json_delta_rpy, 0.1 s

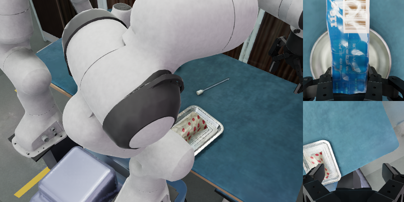R 338 -469 399, 0 -1 -100, -49 -87 0, 85. L 421 168 42, 0 0 -100, -49 -87 0, 38. Camera -306 -473 909, 55 38 -75, 57 -82 0

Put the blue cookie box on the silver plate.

{"left": {"grip": 0.09}}
